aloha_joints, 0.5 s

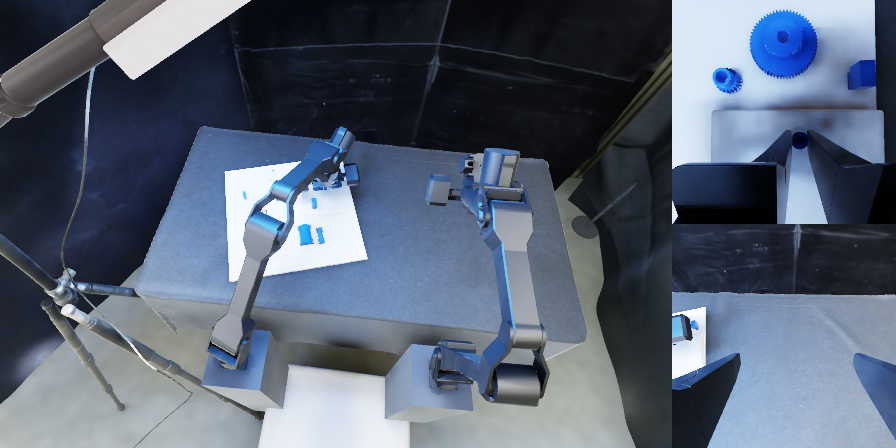R joints 1 71 74 -44 0 1, 357 -246 286, 77 2 -64, 1 -100 -2, 86. L joints -22 137 118 -53 -13 -36, 509 83 45, 35 10 -93, 26 -96 0, 10. Camera -168 7 952, 51 3 -86, 8 -100 2
[-0.388, 2.393, 2.054, -0.928, -0.227, -0.620, 0.11, 0.013, 1.232, 1.298, -0.761, -0.009, 0.013, 1.00]

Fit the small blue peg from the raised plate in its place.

[-0.356, 2.150, 1.823, -0.963, -0.220, -0.587, 0.00, 0.013, 1.232, 1.298, -0.761, -0.009, 0.013, 1.00]
